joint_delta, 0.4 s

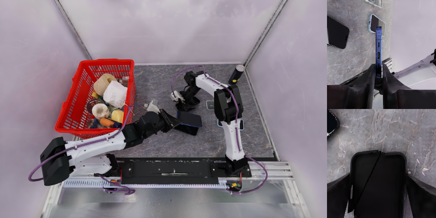R joints 21 133 106 -67 -35 -96, 378 -78 20, -27 52 -81, 90 45 -1, 79. L joints -60 68 39 7 -10 -78, 195 -34 195, 61 -70 -38, 4 -45 89, 8. Camera -109 17 851, 49 3 -87, 1 -100 -3

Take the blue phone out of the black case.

R499502503496493502487 L500500500500500500492
